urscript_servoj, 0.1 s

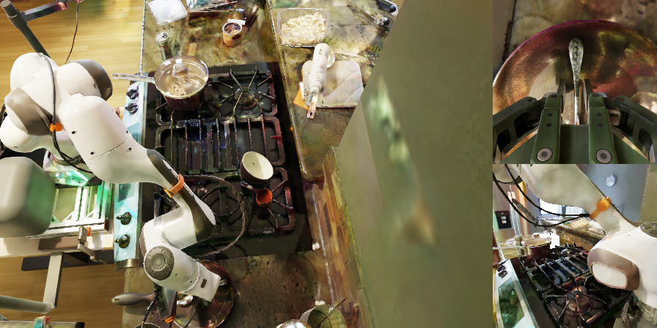R joints -26 32 -23 -110 36 145 -90, 453 -486 19, 21 -4 -98, 26 -96 9, 23. Camera 568 -634 1110, 2 45 -89, 100 -8 -1
servoj([-0.4599, 0.5519, -0.4029, -1.9121, 0.6234, 2.5338, -1.5694])
rq_move(189)

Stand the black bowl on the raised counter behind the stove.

servoj([-0.4530, 0.5345, -0.4121, -1.9202, 0.6108, 2.5274, -1.5605])
